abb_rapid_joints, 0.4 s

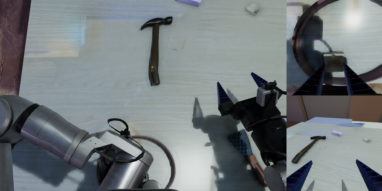R joints 4 -37 -30 -137 -60 56 -95, 439 -312 192, 93 27 -25, 28 -96 1, 103. L joints -101 35 -72 -129 94 87 -29, 174 -1 73, 4 1 -100, -1 -100 -1, 44. Camera 146 -5 902, 33 -6 -94, -1 -100 6
T_ROB_R: MoveAbsJ [4.2,-37.2,-29.8,-137.3,-59.8,56.0,-95.0], vmax, fine, tool0;
T_ROB_R: g_MoveTo 103.4;
T_ROB_L: MoveAbsJ [-101.4,34.5,-71.8,-129.3,94.4,86.7,-29.1], vmax, fine, tool0;
T_ROB_L: g_MoveTo 43.9;

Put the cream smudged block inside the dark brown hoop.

T_ROB_L: MoveAbsJ [-101.0,34.5,-72.1,-129.5,93.9,86.1,-29.2], vmax, fine, tool0;
T_ROB_L: g_MoveTo 0.0;
